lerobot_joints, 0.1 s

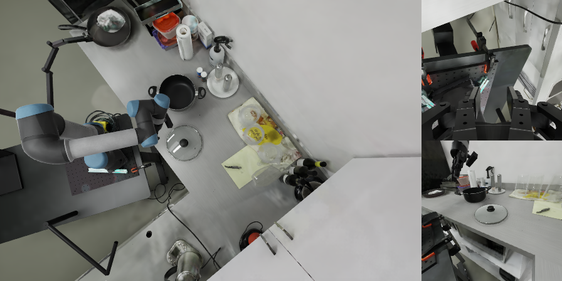R joints -201 -89 112 -77 -117 4, 307 -98 269, -65 -23 -72, -13 -90 41, 32. Camera 490 -398 1473, 7 7 -100, 79 -61 1
{"j1.pos": -201.4, "j2.pos": -89.0, "j3.pos": 111.7, "j4.pos": -76.8, "j5.pos": -117.2, "j6.pos": 4.1, "grip.pos": 38}

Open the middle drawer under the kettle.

{"j1.pos": -204.0, "j2.pos": -77.2, "j3.pos": 112.1, "j4.pos": -69.0, "j5.pos": -132.8, "j6.pos": -5.1, "grip.pos": 38}
